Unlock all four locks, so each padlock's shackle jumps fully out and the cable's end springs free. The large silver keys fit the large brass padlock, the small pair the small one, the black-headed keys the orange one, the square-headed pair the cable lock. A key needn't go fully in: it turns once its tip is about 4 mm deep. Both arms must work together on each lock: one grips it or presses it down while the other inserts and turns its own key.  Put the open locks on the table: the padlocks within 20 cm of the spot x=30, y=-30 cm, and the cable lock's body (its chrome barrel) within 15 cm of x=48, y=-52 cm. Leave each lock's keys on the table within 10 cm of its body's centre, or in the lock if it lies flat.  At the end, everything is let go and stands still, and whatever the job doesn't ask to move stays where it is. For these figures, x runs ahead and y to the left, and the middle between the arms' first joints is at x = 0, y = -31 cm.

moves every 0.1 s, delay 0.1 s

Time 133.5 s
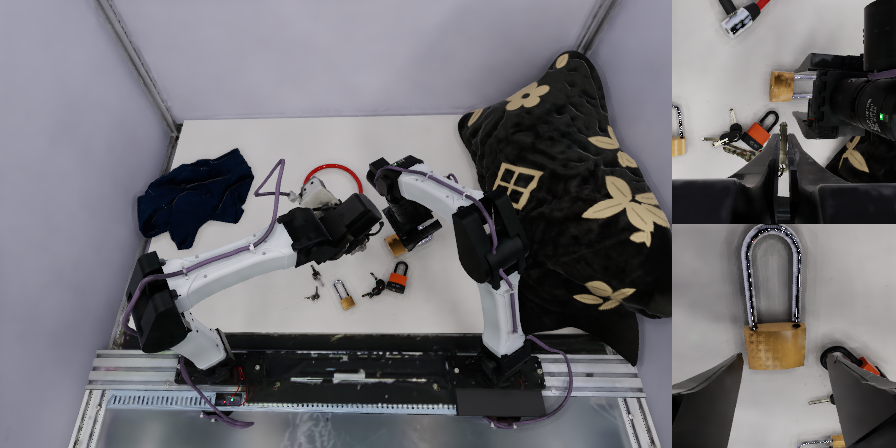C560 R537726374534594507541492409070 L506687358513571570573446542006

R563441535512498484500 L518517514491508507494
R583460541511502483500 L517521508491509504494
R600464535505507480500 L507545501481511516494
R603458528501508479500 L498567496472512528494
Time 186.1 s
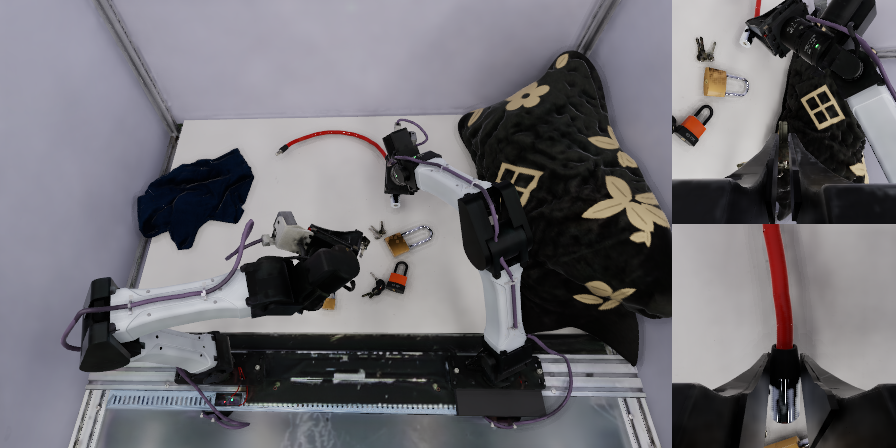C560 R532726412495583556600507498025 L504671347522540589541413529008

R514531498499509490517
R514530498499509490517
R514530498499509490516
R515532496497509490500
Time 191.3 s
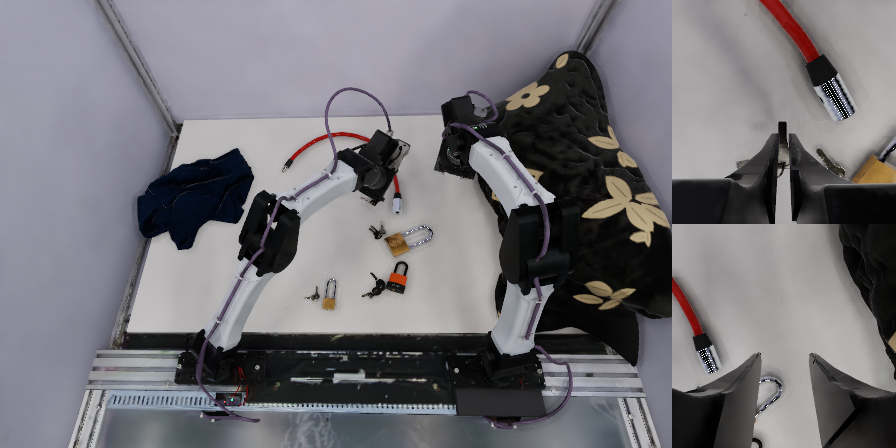C560 R566701407519583553595499468041 L522724406532583545581500442008

R500503500 L515519511501500499492
L513520508
L512519506
L512514507
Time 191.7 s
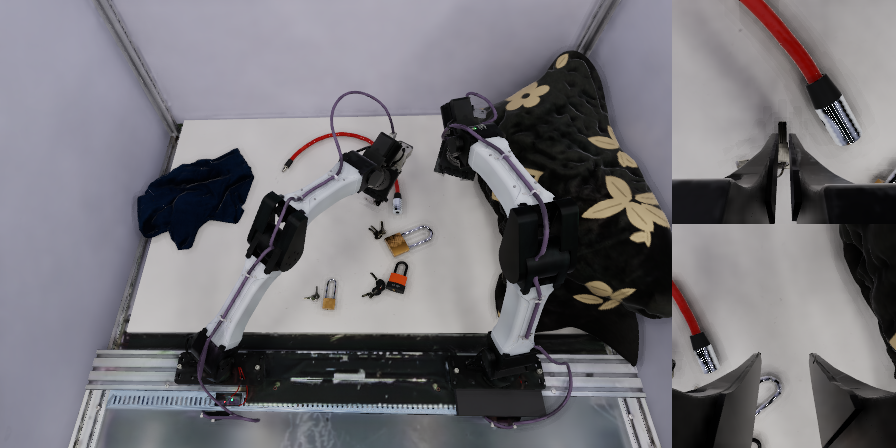C560 R566702407519583552595499468041 L524729409532584545581500442008

L511511507
L508509505
L507508504
L506509502
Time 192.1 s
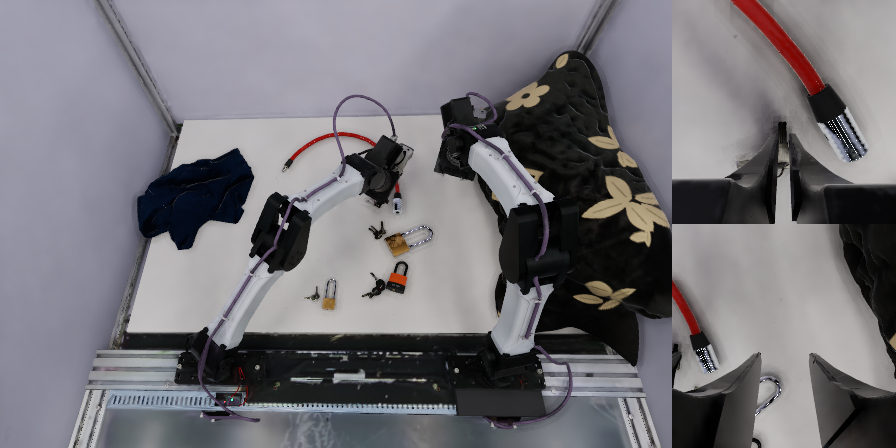C560 R566702407519583552595499468041 L525732410532583545581500442008

L504511499500500500492
L502513497
L502511497
L502510498499500501514
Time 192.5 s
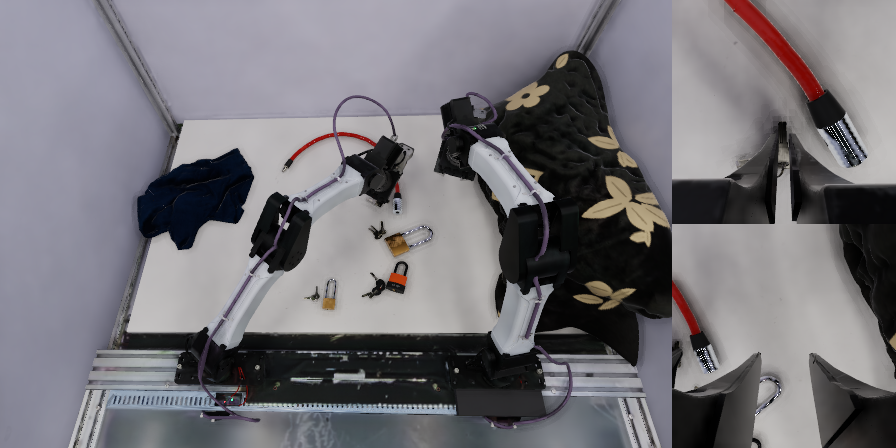C560 R566702407519583552595499468041 L525733411533582546581500442008

L502509498499500501510
L502509498499500501509
L503509498
L502509498
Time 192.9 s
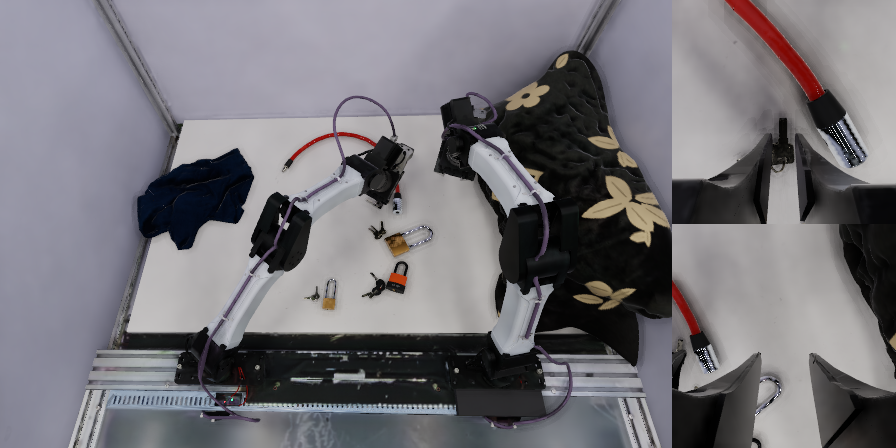C560 R566702407519583552595499468041 L525733411533583546581500442018

L501507499
L501502499
hold
L501498499499499501500
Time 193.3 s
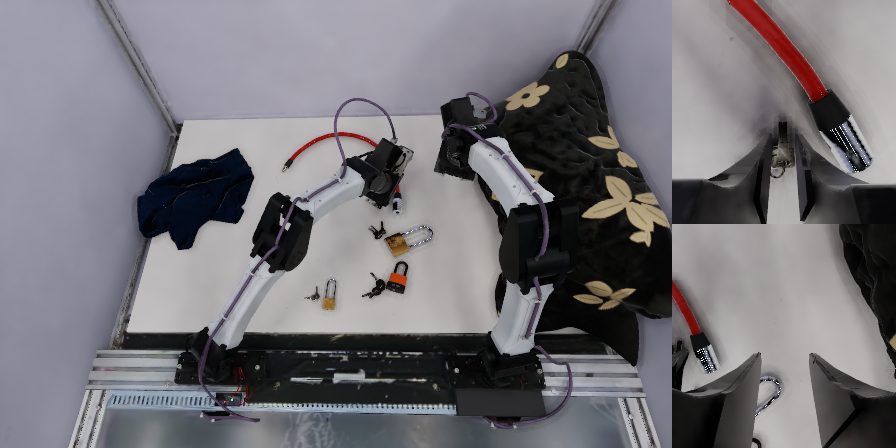C560 R566702407519583552595499468041 L525735410532583545581500442018

L500495498
L498489495
L494483490498499502500
L491470486497499503500
L488457482497499503500
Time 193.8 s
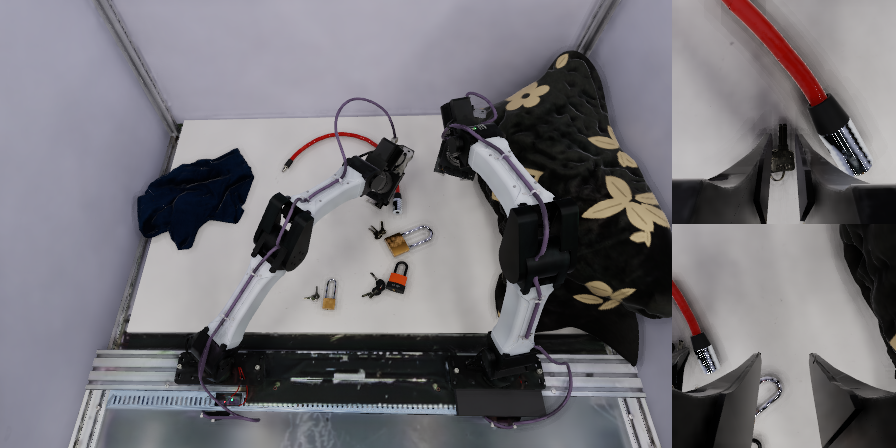C560 R566702407519583552595499468041 L526735411532583545581500442018

L485442479497499503500
L486427480498499502500
L494418489503499498500
L500416495506500495500
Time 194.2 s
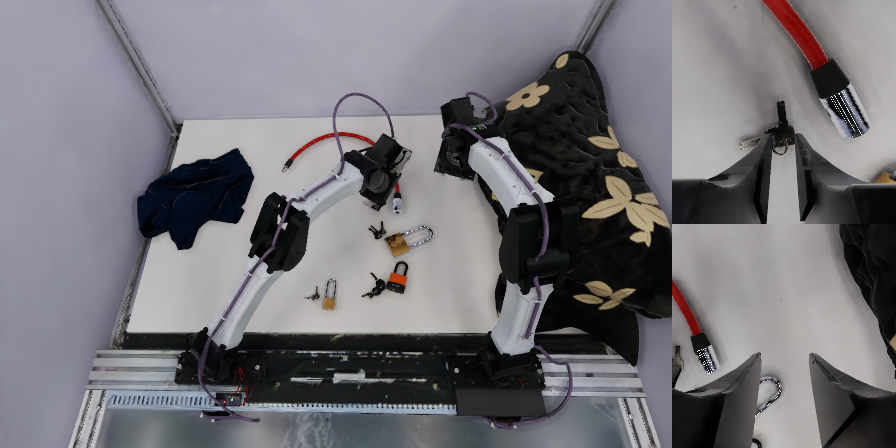C560 R566702407519583552595499468041 L522729406528587541581501442018

L500436495506500496500
L498456493503500498500
L497471491
L497475492
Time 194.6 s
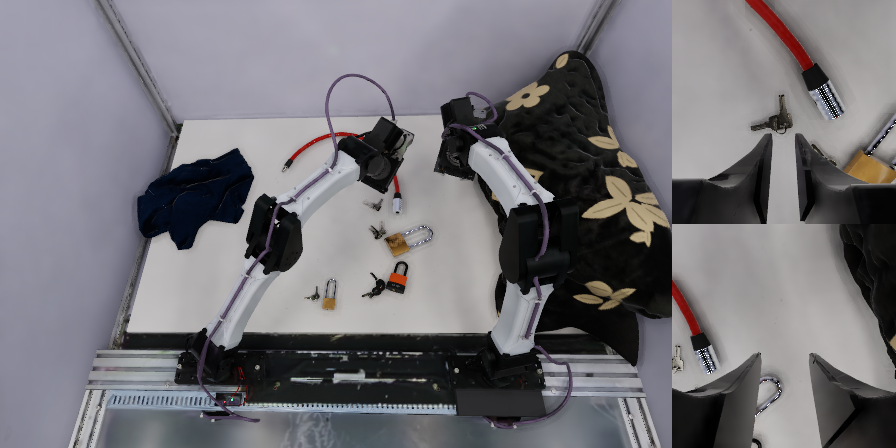C560 R566702407519583552595499468041 L523716407531584544581500442018

L499475494
L500474495502500498500
L500474496503499498500
L501476498503499497500
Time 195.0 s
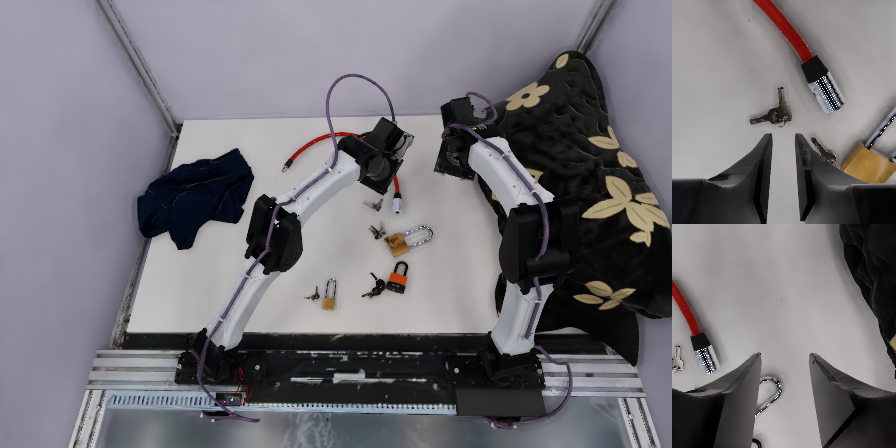C560 R566702407519583552595499468041 L522715406530585543581500442018

L500482500503499498500
L500494501
L499506501
L499512501
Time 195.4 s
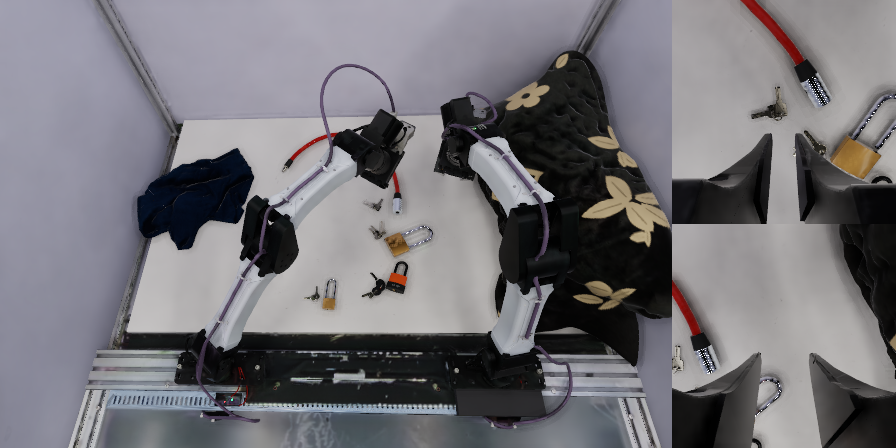C560 R566702407519583552595499468041 L523707405533582546581500442018

L499512501
L499512500
L499511500
L499511500
L499511500
L500511500
L500511500
L500510500
L500507500
L501502501
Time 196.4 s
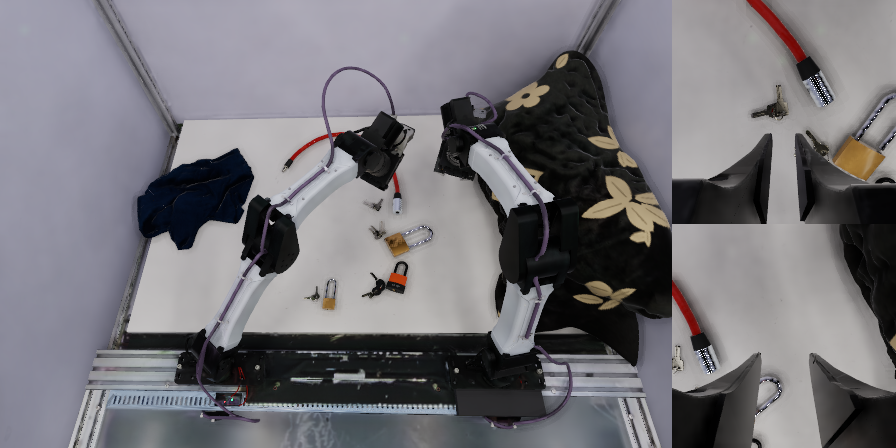C560 R566702407519583552595499468041 L522710405532584545581500442018

L501497502
L502496502
L501496502
L501497502
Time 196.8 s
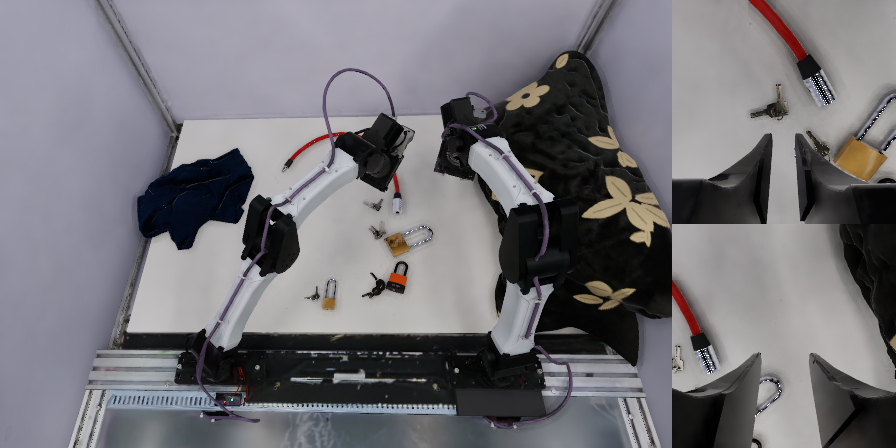C560 R566702407519583552595499468041 L522710405532584545581500442018

L501497501
L501497501
L501497501
L500497501
L500497501
L500497501
L500497501
L500497501
L500498501
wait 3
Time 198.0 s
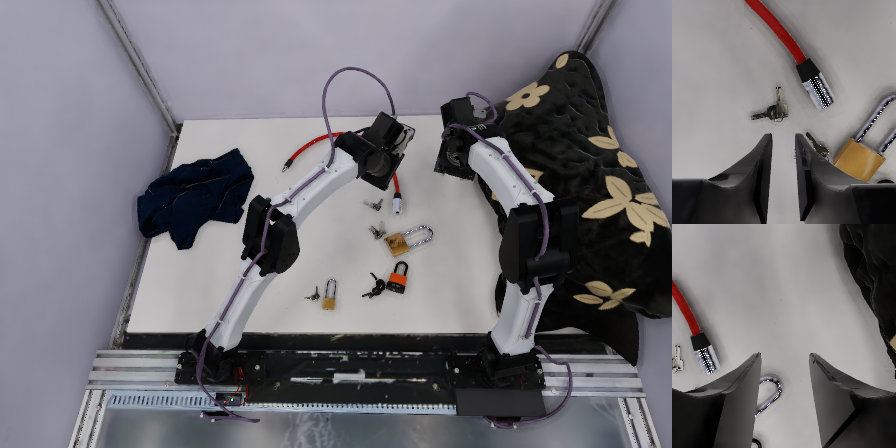C560 R566702407519583552595499468041 L523710405532583545582500442018

hold
hold
hold
hold
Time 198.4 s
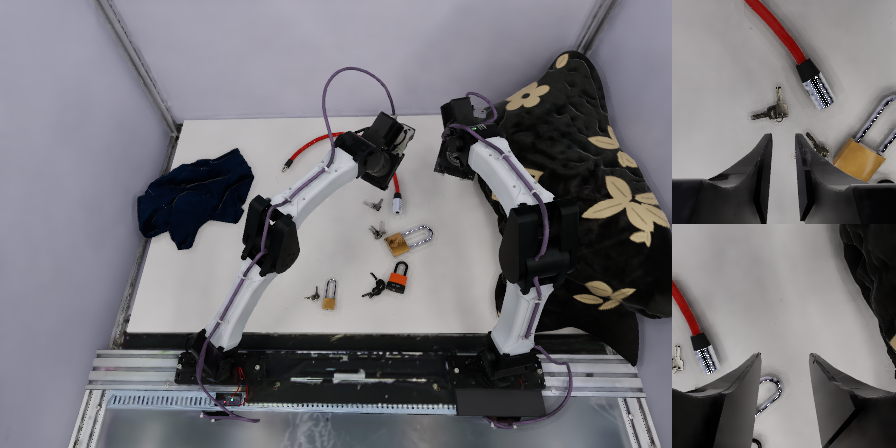C560 R566702407519583552595499468041 L523710405532583545582500442018

done
